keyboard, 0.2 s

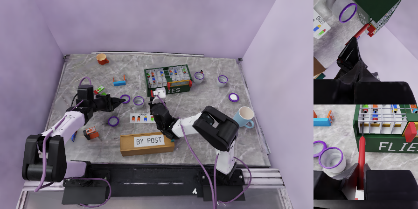R 7 868 531, -21 21 95, 98 1 21, 12. L -149 804 494, 59 55 60, -7 -70 71, 0. Camera 965, 2 86 51, 100 -2 0

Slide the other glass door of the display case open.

R> f1 w2 x12
